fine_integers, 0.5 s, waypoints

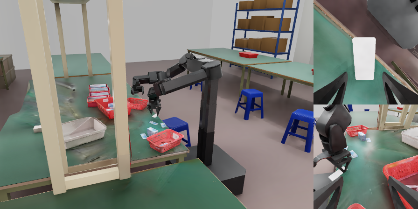R 450 -281 166, 15 96 -25, 99 -15 1, 75. L 354 -109 27, -5 -5 -100, -69 72 0, 58. Camera 982 1690 807, -32 -88 -34, -94 34 0
44958,-28105,16623,-15183,-13102,-11779,7519,35380,-10896,2709,11396,-28535,386,5775

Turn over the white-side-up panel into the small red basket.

44951,-28103,16623,-15205,-13087,-11766,7624,35388,-10896,2084,11519,-28564,395,5886
